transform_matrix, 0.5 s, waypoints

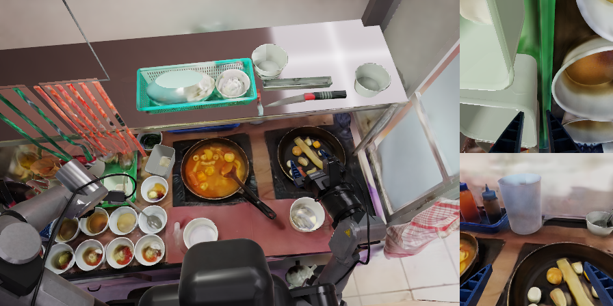R 434 -312 148, 91 27 -31, 27 -96 -5, 101. L 386 419 72, 15 36 -92, -99 4 -15, 23. Camera 49 -47 1089, 41 -2 -91, -9 -100 -2
right matrix: 0.307 0.268 0.913 0.434 0.037 -0.962 0.270 -0.312 0.951 -0.049 -0.305 0.148; gripper: 0.101
left matrix: 0.016 -0.988 0.152 0.386 -0.933 0.040 0.357 0.419 -0.359 -0.148 -0.922 0.072; gripper: 0.023

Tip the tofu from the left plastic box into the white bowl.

left matrix: 0.018 -0.989 0.150 0.385 -0.893 0.051 0.447 0.413 -0.450 -0.142 -0.882 0.069; gripper: 0.024
